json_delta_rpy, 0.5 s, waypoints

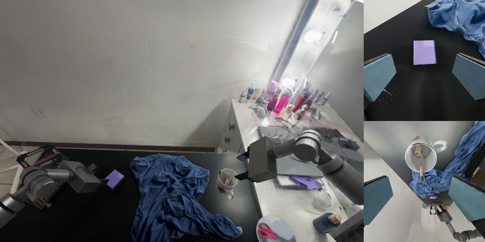R 431 -253 180, 16 46 -87, -95 31 -1, 81. L 443 360 83, 41 -30 -86, -60 -80 -1, 82. Base. Camera 78 -1 821, 69 -2 -72, -1 -100 1

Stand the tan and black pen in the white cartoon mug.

{"done": true}
